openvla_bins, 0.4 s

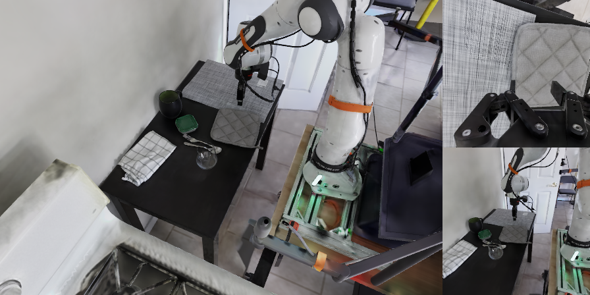R 89 -214 1360, -4 74 67, -20 65 -73, 57. Camera 1043, 1 -61 -79

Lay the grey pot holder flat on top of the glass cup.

128 138 142 128 128 128 174
